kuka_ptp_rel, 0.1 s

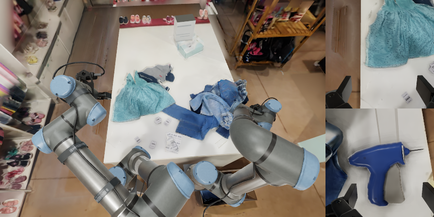R joints -128 -100 -121 -49 90 -25, 285 -632 59, 0 0 -100, -25 -97 0, 87. L joints -46 -55 -111 -85 70 41, 375 293 400, 45 -3 -89, -2 -100 2, 87. Camera -100 -7 1069, 50 -3 -86, -7 -100 0

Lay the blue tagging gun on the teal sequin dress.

R: PTP_REL {A1 0.23, A2 -0.34, A3 -0.44, A4 0.80, A5 -0.06, A6 0.32}
